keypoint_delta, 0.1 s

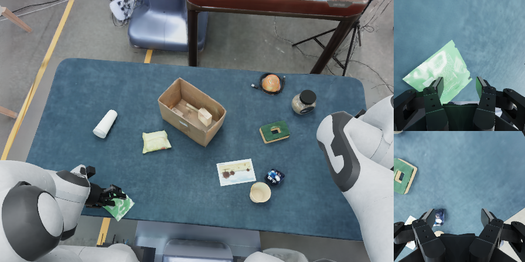R 453 848 288, -1 100 0, 70 1 -71, 70. L -284 1050 179, 53 85 -1, 80 -49 35, 50. Camera 1087, 1 92 40, 100 -1 0

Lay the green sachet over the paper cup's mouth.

R500500500497500503503500497 L474500485503498502496503498
